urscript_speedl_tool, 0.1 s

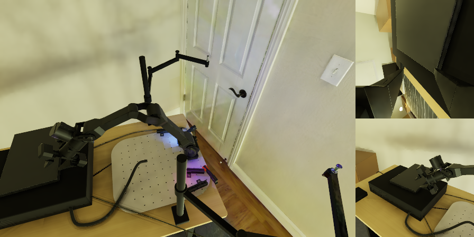R -513 711 417, -73 59 -35, 53 80 28, 52. Camera 870, 0 71 70, 100 0 0

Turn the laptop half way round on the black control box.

speedl(in_tool([0.179, 0.021, -0.097, 0.32, 0.47, 0.05]), a=5)
rq_move(83)
